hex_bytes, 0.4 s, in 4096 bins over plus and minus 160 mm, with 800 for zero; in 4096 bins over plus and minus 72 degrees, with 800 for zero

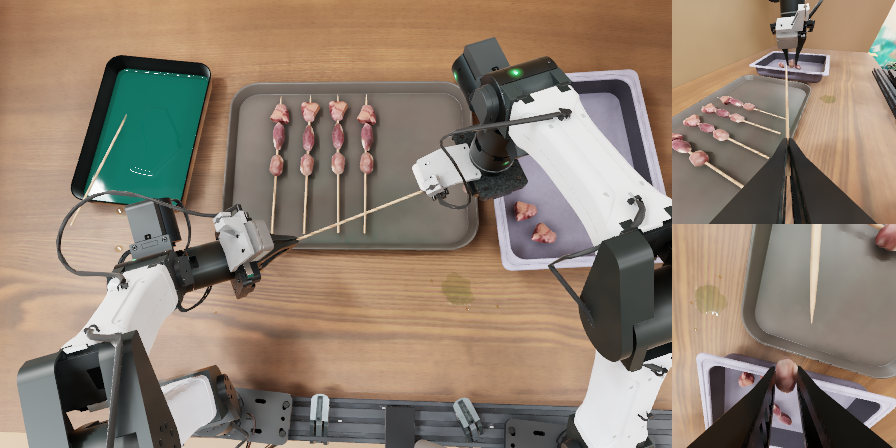R 174 784 306, -1 100 -5, -32 4 95, 22. L -100 777 217, 87 34 35, 37 0 -93, 3. Camera 880, -4 95 30, 100 4 0

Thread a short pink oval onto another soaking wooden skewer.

8558368037F58007FFE068047F6803800800800FFF
